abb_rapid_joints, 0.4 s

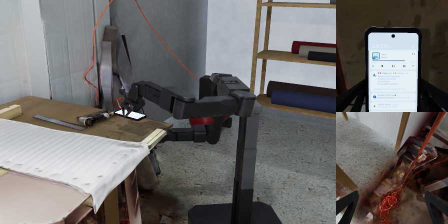R joints -6 8 0 -85 0 1 34, 610 -265 -240, 84 -8 -54, -1 -99 13, 99. L joints 99 -27 -89 81 95 14 -73, 680 79 130, 31 -25 -92, -63 -77 -1, 82. Torso joints 80. Base. Camera 659 1872 790, -9 -93 -34, -99 10 0
T_ROB_R: MoveAbsJ [-6.1,7.6,-0.2,-85.2,0.0,0.6,34.1], vmax, fine, tool0;
T_ROB_R: g_MoveTo 99.3;
T_ROB_L: MoveAbsJ [99.0,-27.3,-89.1,80.6,95.1,14.2,-72.9], vmax, fine, tool0;
T_ROB_L: g_MoveTo 81.6;
Set_torso [80.0];
Set_base [0.0,0.0,0.0];

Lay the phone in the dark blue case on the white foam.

T_ROB_L: MoveAbsJ [100.0,-32.0,-91.2,77.5,95.7,9.9,-72.1], vmax, fine, tool0;
T_ROB_L: g_MoveTo 40.7;
